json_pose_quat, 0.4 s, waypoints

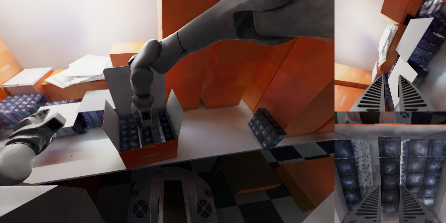R 332 139 153, 20 10 -98, -25 97 5, 46. L 270 503 284, 85 41 -34, -14 -44 -88, 36. Base. Head 0 44. Camera -116 25 682, 71 0 -70, 0 -100 -1
{"right": {"position": [0.332, 0.139, 0.153], "rotation": [0.104, -0.124, 0.986, 0.038], "gripper": 0.046}, "left": {"position": [0.270, 0.503, 0.284], "rotation": [0.426, -0.758, 0.309, -0.385], "gripper": 0.036}, "base": [0.000, 0.000, 0.000], "head": [0.000, 0.773]}

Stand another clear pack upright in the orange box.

{"right": {"position": [0.332, 0.141, 0.146], "rotation": [0.104, -0.122, 0.986, 0.040], "gripper": 0.035}}
